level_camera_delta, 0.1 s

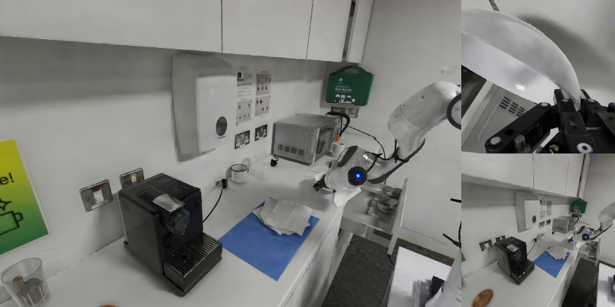R 444 544 996, -3 55 84, -84 44 -32, 10. Camera 600, 0 36 93, 100 0 0

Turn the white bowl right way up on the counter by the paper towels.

R494502496497494501490
